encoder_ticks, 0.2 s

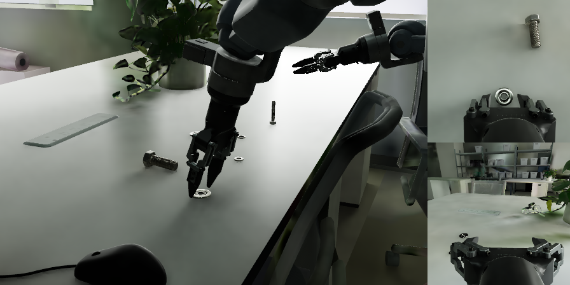R joints -94 77 59 117 17 -13 -34, 412 -330 137, 92 26 -29, 27 -96 -1, 103. L joints 4 -30 53 -112 -119 35 -56, 430 217 15, 29 -5 -96, -18 -98 -1, 53. Camera 101 953 355, 36 -88 -31, -92 -38 0
975,2923,2721,3383,2246,1904,1657,103,2096,1709,2656,777,690,2447,1411,53

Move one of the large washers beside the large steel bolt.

975,2923,2721,3383,2246,1904,1657,103,2074,1709,2688,779,689,2434,1421,52
